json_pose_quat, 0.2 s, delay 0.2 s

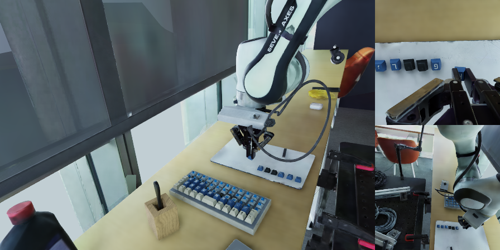R 574 -50 51, 0 -2 -100, 100 -4 0, 14. Camera 352 557 450, 56 -72 -41, -81 -57 -9
{"arm": {"position": [0.574, -0.050, 0.051], "rotation": [0.008, 0.723, 0.691, -0.006], "gripper": 0.014}}

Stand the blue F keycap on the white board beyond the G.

{"arm": {"position": [0.573, -0.047, 0.035], "rotation": [0.002, 0.717, 0.697, 0.001], "gripper": 0.000}}
